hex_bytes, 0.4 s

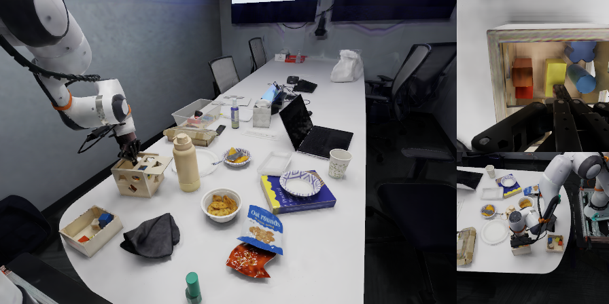R -412 518 764, 2 100 1, 21 -1 98, 0. Camera 649, -2 53 85, 100 4 0

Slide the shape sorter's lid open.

77D81C7FA7FF8017F2FFE
